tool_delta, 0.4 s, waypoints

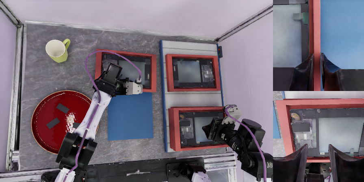R 495 673 -62, -1 87 48, 100 0 2, 39. L 149 853 123, 75 66 1, -2 4 -100, 12. Camera 900, 23 96 13, 97 -23 0

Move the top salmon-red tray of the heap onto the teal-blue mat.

R500500500500500500501 L542489472505507509488
